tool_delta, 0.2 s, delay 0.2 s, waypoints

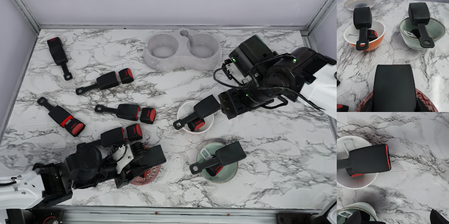R 180 559 299, -12 96 26, 92 1 39, 79. L -74 634 164, 83 45 34, 37 2 -93, 48. Camera 720, -1 90 44, 100 1 0

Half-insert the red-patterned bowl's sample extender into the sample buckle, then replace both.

R496540486497506511501 L520496490509516492457
